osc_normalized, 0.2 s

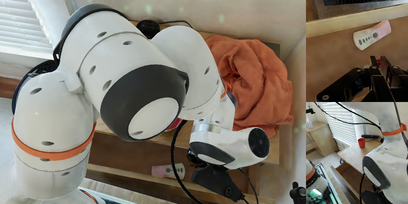R 249 -280 -18, -2 31 -95, 10 95 30, 13. Camera 2 -202 957, 40 11 -91, 27 -96 0

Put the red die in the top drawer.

[0.000, 0.003, -0.003, 0.000, 0.000, 0.000, 1.00]
